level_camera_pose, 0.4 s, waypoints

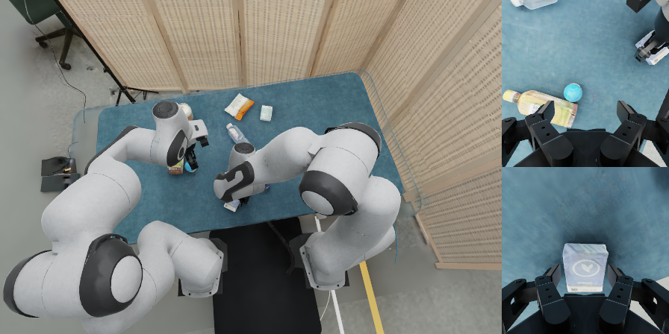R -80 1090 255, -17 93 -34, 90 0 -44, 64. L -233 922 390, 0 100 0, 37 -1 -93, 85. Camera 1114, 0 94 35, 100 0 0
R480772314483593466590500456064 L442730347500600500537499407085

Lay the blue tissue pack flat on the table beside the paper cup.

R480772314484593466589500455006 L442730347500600500537500407085
